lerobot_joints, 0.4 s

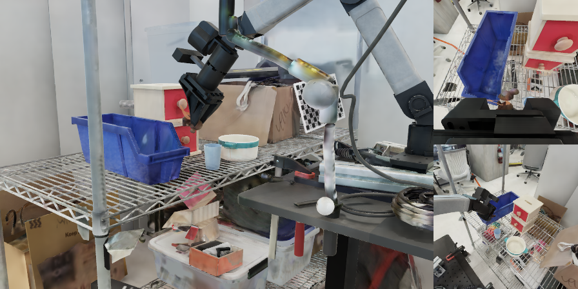R joints 20 121 91 -21 3 10, 485 174 138, 60 16 -79, 18 -98 -6, 22. Camera -223 885 283, 66 -73 -20, -74 -67 0
{"j1.pos": 20.0, "j2.pos": 121.4, "j3.pos": 90.7, "j4.pos": -21.2, "j5.pos": 3.3, "j6.pos": 9.9, "grip.pos": 30}

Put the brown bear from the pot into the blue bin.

{"j1.pos": 29.2, "j2.pos": 125.8, "j3.pos": 98.8, "j4.pos": -23.8, "j5.pos": 18.1, "j6.pos": 22.5, "grip.pos": 7}
